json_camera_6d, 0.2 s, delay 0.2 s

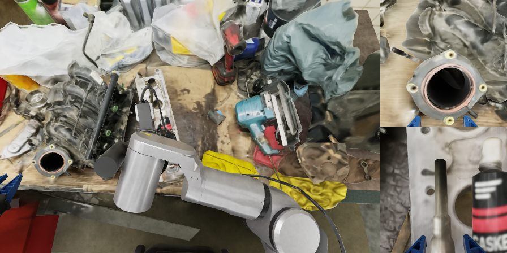R -104 33 619, -10 -15 98, 98 -20 7, 28. L -421 123 482, -1 -41 91, 100 -2 0, 30. Camera 756, 0 -35 -94
{"right": {"position": [-0.104, 0.033, 0.619], "rotation": [-0.186, -0.968, -0.170, 0.977, -0.200, 0.070], "gripper": 0.028}, "left": {"position": [-0.421, 0.123, 0.482], "rotation": [-0.018, -0.910, -0.414, 1.000, -0.020, 0.000], "gripper": 0.030}}

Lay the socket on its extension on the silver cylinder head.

{"right": {"position": [-0.089, 0.025, 0.580], "rotation": [-0.175, -0.958, -0.228, 0.979, -0.194, 0.065], "gripper": 0.028}, "left": {"position": [-0.421, 0.123, 0.482], "rotation": [-0.018, -0.910, -0.413, 1.000, -0.020, 0.000], "gripper": 0.030}}
